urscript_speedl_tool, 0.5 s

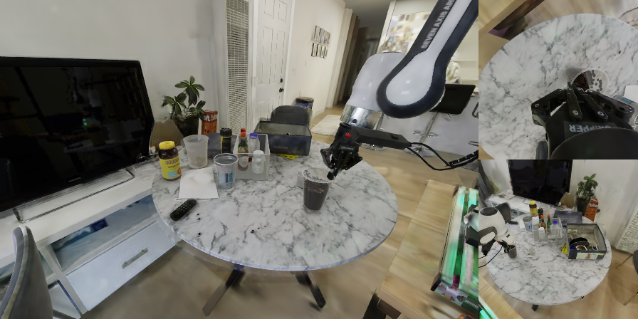R 298 312 511, -18 98 -2, -98 -18 -6, 4. Camera 442, 0 45 89, 100 0 0

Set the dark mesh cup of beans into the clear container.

speedl(in_tool([-0.064, 0.165, -0.089, 0.00, -0.02, 0.09]), a=5)
rq_move(255)
